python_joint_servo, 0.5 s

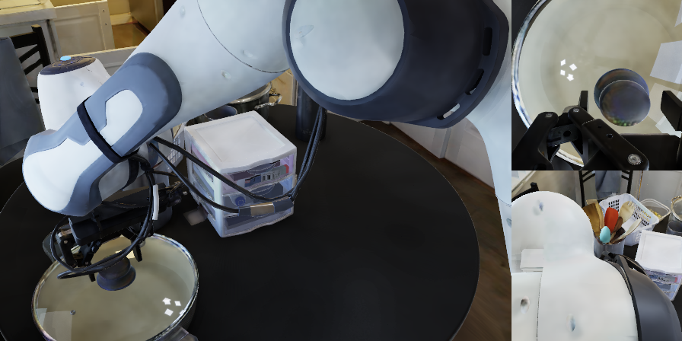R joints 12 27 16 -108 -10 133 23, 566 279 127, -1 -1 -100, -18 98 -1, 74. Camera -49 302 702, 76 -33 -56, -40 -91 0
arm.servo_j([0.204, 0.473, 0.274, -1.882, -0.169, 2.330, 0.398])
arm.gripper.move(0.074)

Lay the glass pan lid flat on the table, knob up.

arm.servo_j([0.210, 0.503, 0.266, -1.861, -0.174, 2.350, 0.397])
arm.gripper.move(0.031)
